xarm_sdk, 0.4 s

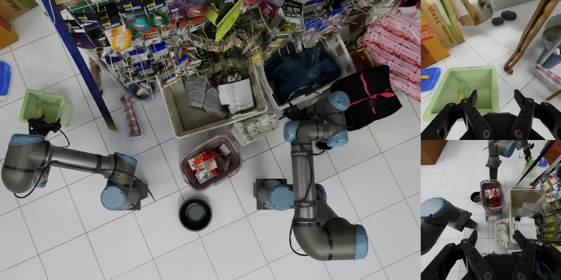R 308 -386 704, -22 48 -85, 92 39 -2, 88. L 431 846 267, 70 -11 -71, -21 -98 -5, 88. Camera 129 -59 2106, 9 0 -100, 0 -100 0
right.set_servo_cartesian([307.8, -385.7, 704.3, -178.8, -31.5, 112.2])
right.set_gripper_position(850)
left.set_servo_cartesian([431.2, 846.1, 266.8, -176.0, -44.9, -14.9])
left.set_gripper_position(850)

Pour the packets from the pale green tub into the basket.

right.set_servo_cartesian([312.5, -377.2, 697.4, -177.9, -30.3, 112.4])
left.set_servo_cartesian([428.5, 847.4, 274.6, -175.6, -45.0, -15.2])
left.set_gripper_position(846)
